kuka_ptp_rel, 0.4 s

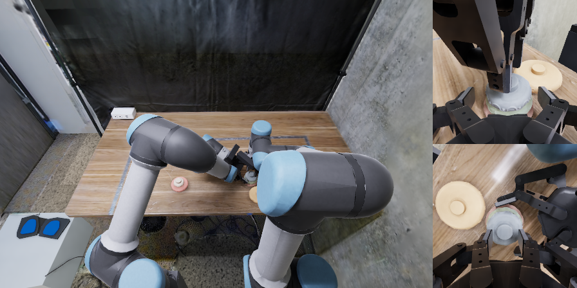R joints -184 -80 123 -133 -90 -134, 470 -149 85, 1 0 -100, 77 64 0, 37. L joints -211 -44 104 -152 -155 87, 476 -143 41, -45 -78 -43, -86 50 -2, 85. Camera -121 44 930, 68 -2 -74, -3 -100 0

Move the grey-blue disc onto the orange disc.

R: PTP_REL {A1 0.00, A2 0.70, A3 0.23, A4 -0.94, A5 0.00, A6 0.00}
L: PTP_REL {A1 -0.05, A2 0.08, A3 0.03, A4 -0.23, A5 0.00, A6 -0.13}
L: GRIP(85.0)
